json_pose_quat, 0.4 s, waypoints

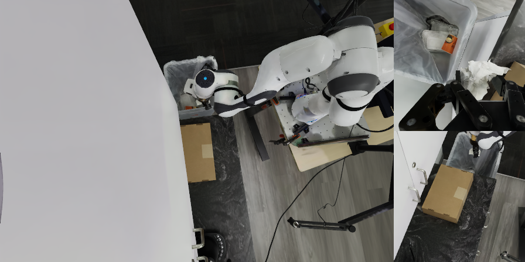R 528 -242 333, 0 0 -100, -11 99 0, 53. Camera 647 -19 1367, -3 -8 -100, -94 35 0
{"arm": {"position": [0.528, -0.242, 0.333], "rotation": [0.001, 0.055, -0.998, 0.002], "gripper": 0.053}}

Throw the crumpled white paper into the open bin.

{"arm": {"position": [0.505, -0.299, 0.332], "rotation": [0.001, -0.036, -0.999, -0.002], "gripper": 0.036}}
